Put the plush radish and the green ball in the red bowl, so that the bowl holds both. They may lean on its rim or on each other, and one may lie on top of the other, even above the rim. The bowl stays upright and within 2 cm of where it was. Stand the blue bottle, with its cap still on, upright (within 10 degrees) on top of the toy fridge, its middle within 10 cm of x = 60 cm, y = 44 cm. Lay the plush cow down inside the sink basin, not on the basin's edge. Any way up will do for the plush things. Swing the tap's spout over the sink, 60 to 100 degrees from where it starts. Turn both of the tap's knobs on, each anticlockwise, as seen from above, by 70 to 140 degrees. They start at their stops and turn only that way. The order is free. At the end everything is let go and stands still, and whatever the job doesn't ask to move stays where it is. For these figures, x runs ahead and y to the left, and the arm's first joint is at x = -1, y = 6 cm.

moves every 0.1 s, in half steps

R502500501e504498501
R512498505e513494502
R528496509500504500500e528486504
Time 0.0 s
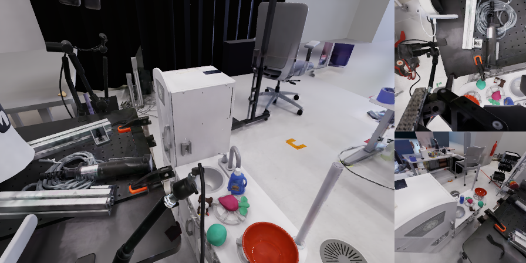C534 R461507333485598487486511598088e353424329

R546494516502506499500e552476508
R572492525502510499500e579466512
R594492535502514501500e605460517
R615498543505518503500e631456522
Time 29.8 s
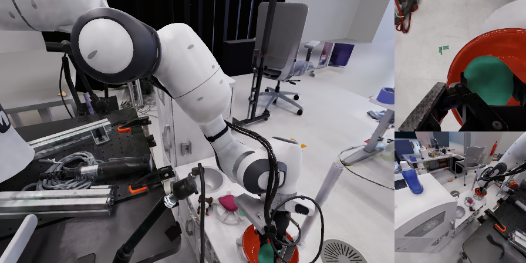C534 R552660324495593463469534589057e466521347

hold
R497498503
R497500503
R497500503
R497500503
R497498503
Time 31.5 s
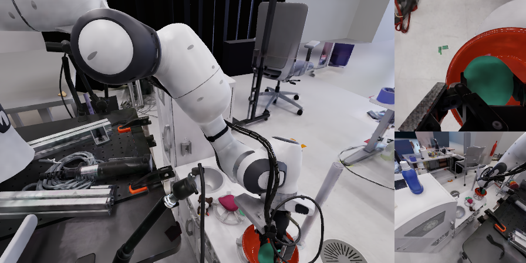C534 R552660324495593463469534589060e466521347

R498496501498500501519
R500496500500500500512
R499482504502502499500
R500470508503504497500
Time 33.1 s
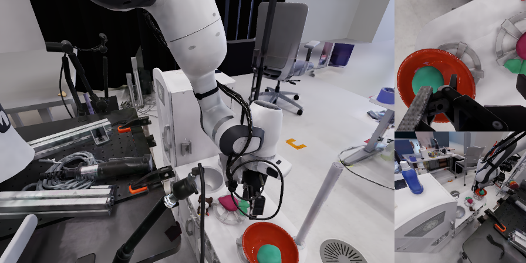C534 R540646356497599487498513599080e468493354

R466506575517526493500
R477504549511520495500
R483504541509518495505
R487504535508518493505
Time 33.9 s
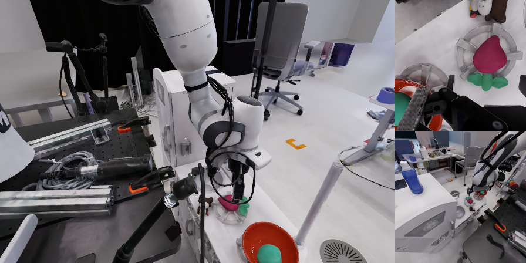C534 R532647373497600497511503599086e467490357

R499504511505512494500
R502504508503512495500
R502504506503512495500
R502504506503510495500
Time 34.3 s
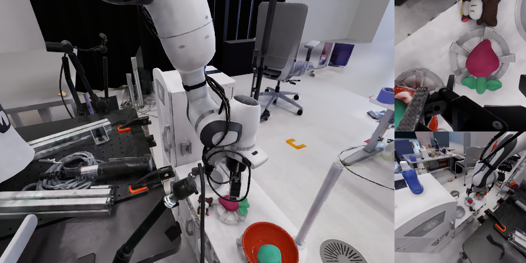C534 R531647376498600499514501599085e467490358

R502504506503510495500
R504502501501508496500
R507502496501508496500
R510502491501508496500
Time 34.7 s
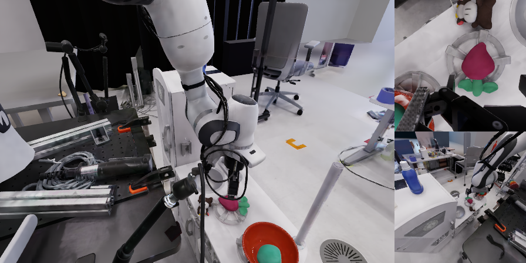C534 R530647377498600500514500599085e467490358

R509502489501508496500
R511502488501508496500
R509502489501506496500
R509502489
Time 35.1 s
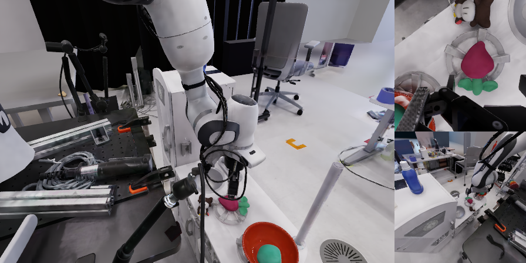C534 R531647377499600501517499599085e467490358

R507504490
R505504490
R503504495
hold
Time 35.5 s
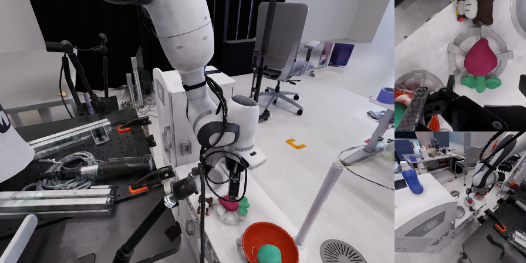C534 R531647376500600501518500598085e467490358

hold
R501504502
hold
hold
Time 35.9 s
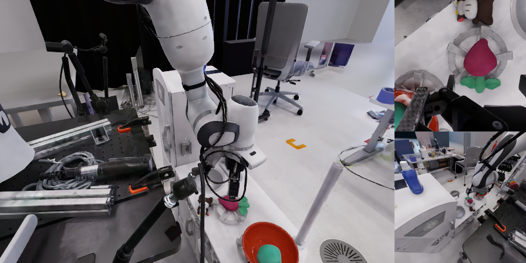C534 R531647376500600500518500598085e467490358

hold
hold
hold
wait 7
R503516503
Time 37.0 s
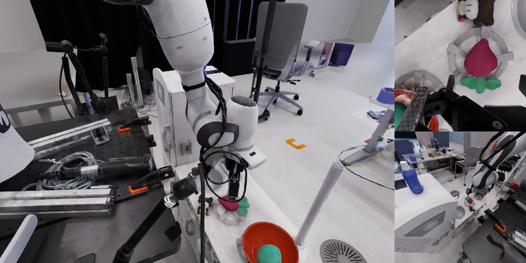C534 R531648376500600500517500599085e467491358

R501532504
R501562504
R502584506
R504598507
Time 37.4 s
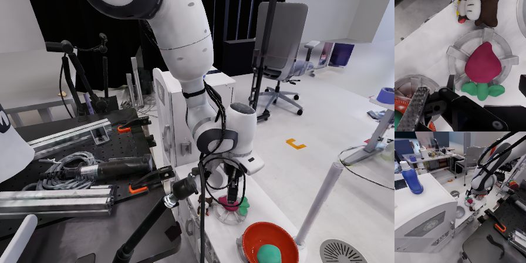C534 R530655376499600500517500599085e467497359

R506592507
R509580508
R512558507
R514540506
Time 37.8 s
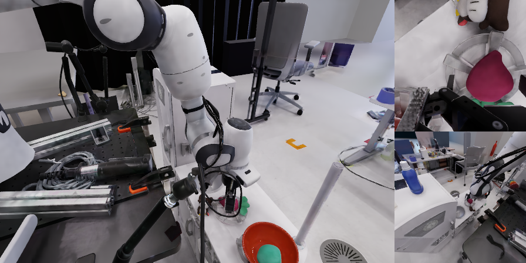C534 R530666376499600500517500599085e467508359

R514522506
R512510505
R507504504
R506502505
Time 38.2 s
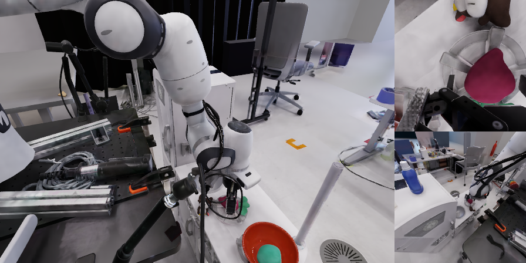C534 R531668376500600500517500599085e466511358

R503500503
hold
R499502502499502502460
R498502501499502502460
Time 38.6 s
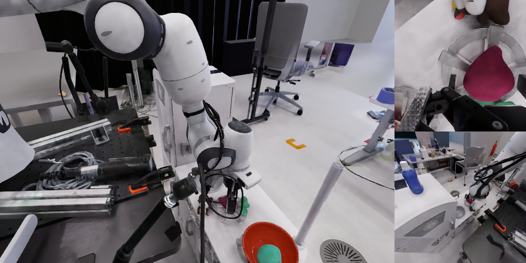C534 R532668377500600500517500599073e466511359

R496502501499502502460
R498500501499502502460
R498500499498502501460
R498500499498502501460
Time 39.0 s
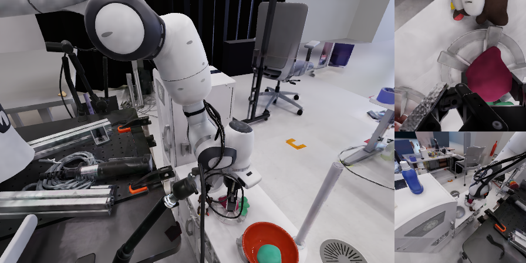C534 R532668377500600500517500599055e466511359

R498500499500502500460
R498500499500502500460
hold
hold
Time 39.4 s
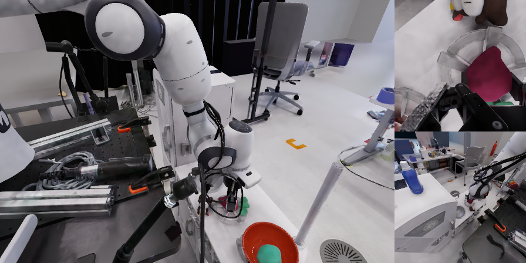C534 R532668377500600500518500598055e466511359

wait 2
R499484498500502500490
R499470498500506500490
R499430498500516500490
R498392499500524500490
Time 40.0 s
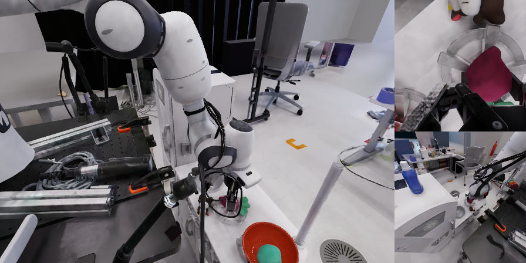C534 R532666377500600500523500597055e466509359

R499354496499532498490
R494328493499536498490
R498340473500536500490
R502362456500536500490
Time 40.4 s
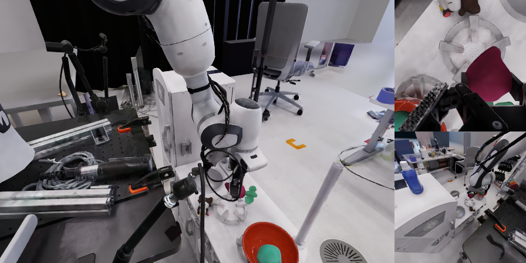C534 R536647376502600501539499592055e467493360

R509404433499534502490
R516442418499530504490
R523466416501528504490
R532480416503526503490
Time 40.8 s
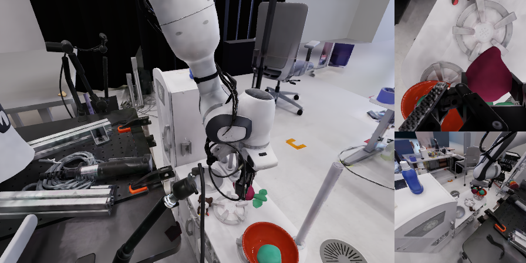C534 R540639365502600499553500585055e467486357

R542486417502526501490
R552488422504526501490
R557496425504526499490
R560508426504526499490
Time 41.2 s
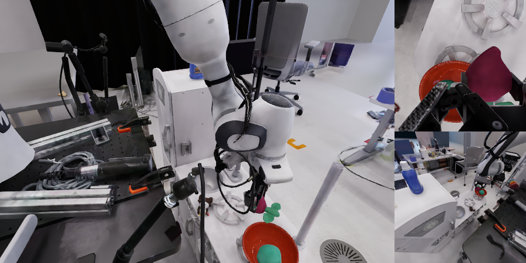C534 R547637352501600499564500577055e468487351

R560516428504526499490
R551542446502526499490
R541558463502526499490
R531568478502522499490
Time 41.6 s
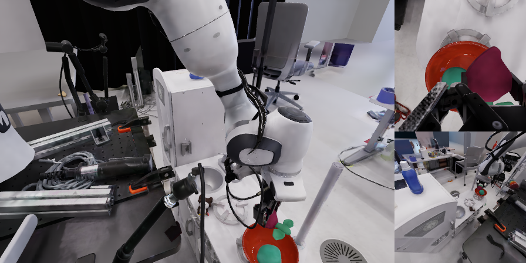C534 R552641343501600499574500567055e470494347

R526566488504520499490
R522554491503514497490
R521542494503512497490
R519532494501510498490
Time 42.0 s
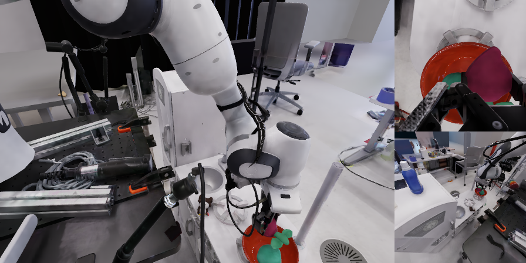C534 R553650342501600499579499562055e470502346

R517524495502508499490
R515522495502506499490
R513520496502506499490
R513520496502506499490
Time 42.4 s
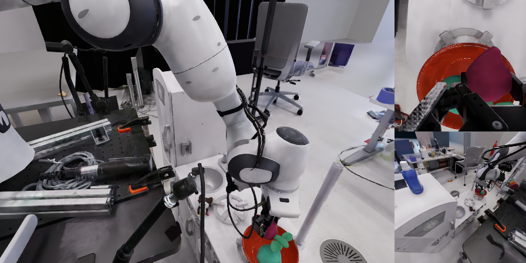C534 R554653342501600499581499559055e469507346

R511518495
R511516495
R511510495
R511506495
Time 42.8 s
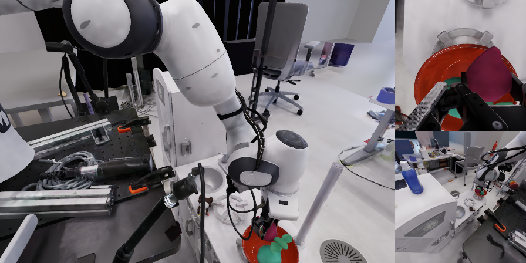C534 R554655342502600499581499558055e469509346

R509502495
R508500493
R507500494
R507500494
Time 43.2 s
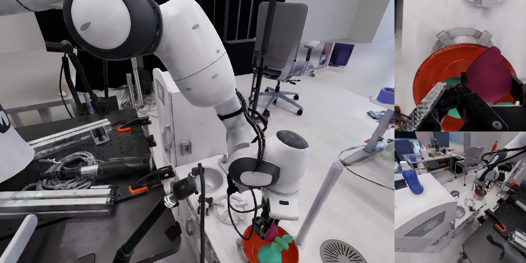C534 R554655342502600499581499558055e469510346

R507502494
R505502496
hold
hold
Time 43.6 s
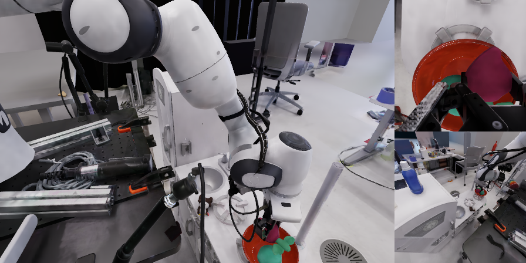C534 R555655341502600500582499557055e469510345

hold
R499500504
R499500502
R499498502
R499498502
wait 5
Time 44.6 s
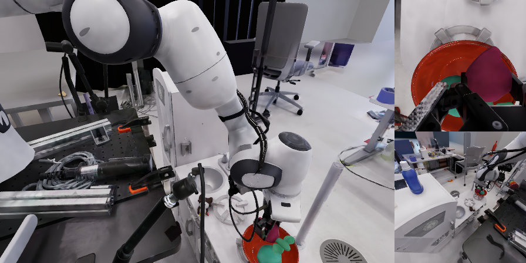C534 R555655342502600500582499557055e469511345

R498498501500500500519
R498498501500500500519
R498498501500500500519
R498496499500500500512
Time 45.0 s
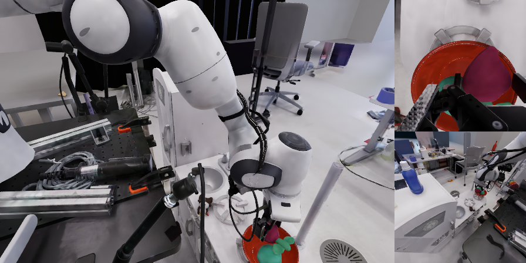C534 R555655342502600500582499557072e469511345

R498486499500494500500
R498474499498486501500
R498450499496472501500
R496430499495460504500
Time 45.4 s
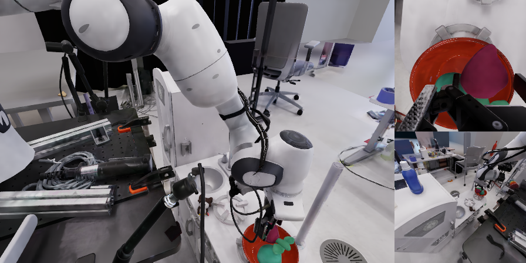C534 R556653342502600500577498564074e469509345

R488418501493450504500
R480416504493446506500
R464430513492444509500
R453444518492444509500
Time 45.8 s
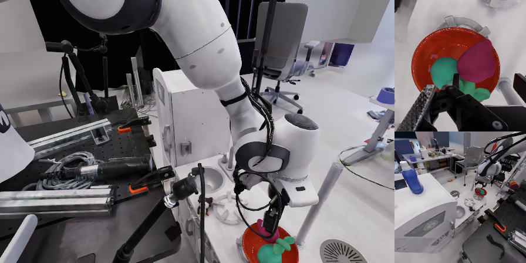C534 R557643343502600498558501582074e470500346

R439464526492444509500
R433478534492444509500
R428492540492442507500
R428500546491442505500
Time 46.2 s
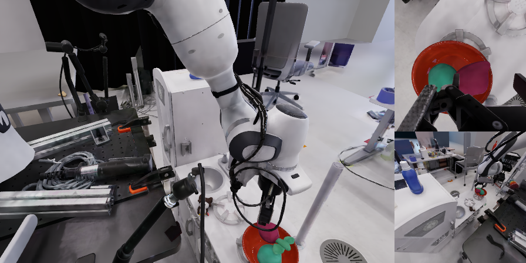C534 R549642349498600496533504594074e470493347

R429504548491442505500
R431504547491442505500
R432504547491442505500
R434502544493442504500
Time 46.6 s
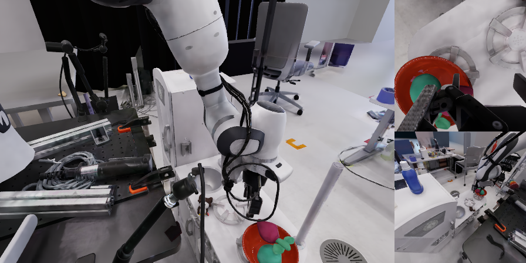C534 R540645357495600493505507600074e469491352

R434502544493444504500
R436504544493444506500
R436504544493444506500
R438504545495442506500
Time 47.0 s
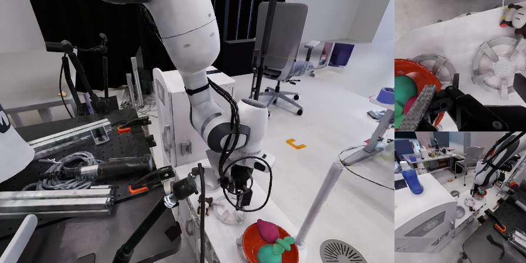C534 R530648365493599490477508597074e468490356

R438504545495442506500
R438504545495442506500
R438504543495442506500
R440504545497444505500
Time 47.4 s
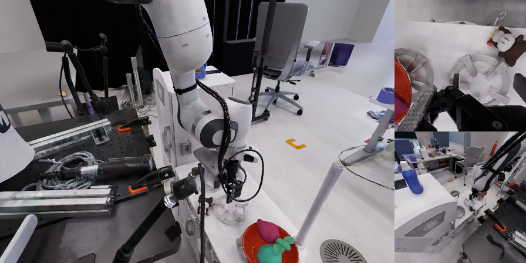C534 R521650373491599487450507586074e467490360

R457500529497460503500
R462498526499462502500
R466498520499464502500
R466498520499466502500
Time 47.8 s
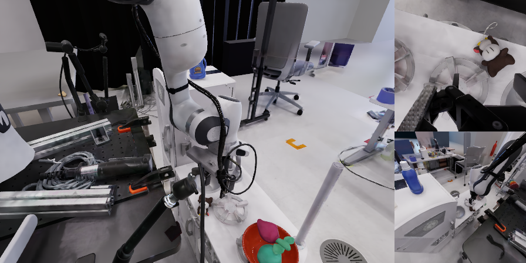C534 R515652378490598485435505575074e466490363

R475496514498474501500
R479496513498478501500
R481496512498480501500
R482498511498480501500
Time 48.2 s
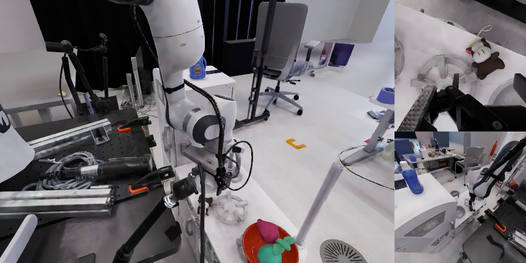C534 R512652381490598484427503568074e465490364

R482498509498482501500
R483498507498482501500
R487498504498486499500
R486498502496486499500
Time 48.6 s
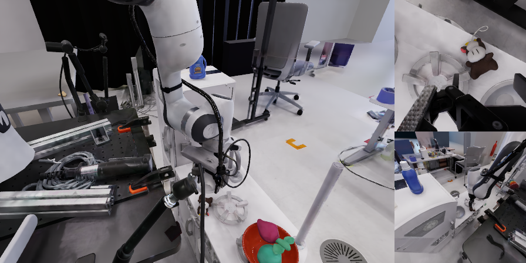C534 R510653383490598484422502563074e465490365

R487500504496486499500
R490498501498490499500
R493498498498492499500
R494498495
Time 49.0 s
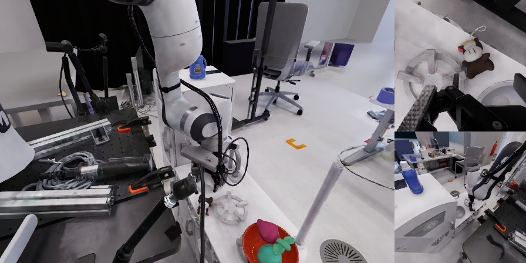C534 R509653384490598483420502560074e465490366

R496498495
R496498495
R496498495
R498496494
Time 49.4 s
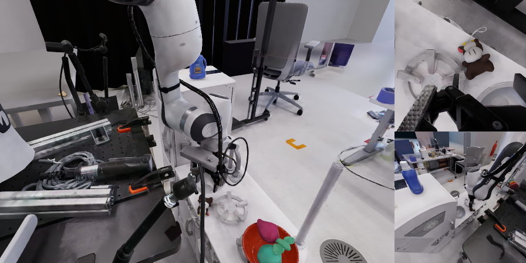C534 R508653384490598483419502558074e465490366

R499496496
R501496498
R503496497
R503496497
